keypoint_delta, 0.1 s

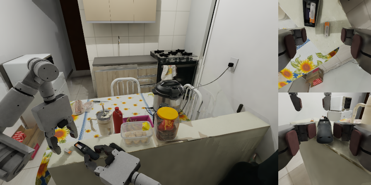R -263 646 480, -83 17 54, 55 4 83, 40. L -405 606 510, 0 100 0, -41 0 -91, 102. Base. Camera 666, 0 48 88, 100 0 0

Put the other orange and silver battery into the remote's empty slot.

R500500500502500504497500496 L494509500505501504498500497 B500500500
